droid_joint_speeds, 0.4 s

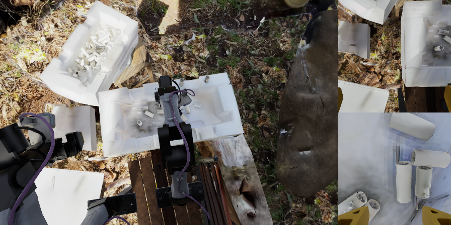R joints -1 123 83 -52 8 65, 383 -182 66, -3 -15 -99, -92 -39 9, 46. L joints 12 77 98 -84 6 11, 275 194 385, 47 0 -88, 0 -100 0, 93. Camera 167 -130 973, 23 -3 -97, -16 -99 0

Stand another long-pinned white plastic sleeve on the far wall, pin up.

[0.00, 0.00, 0.00, 0.00, 0.00, -0.01, 0.49, 0.00, 0.00, 0.00, 0.00, 0.00, 0.00, 0.00]
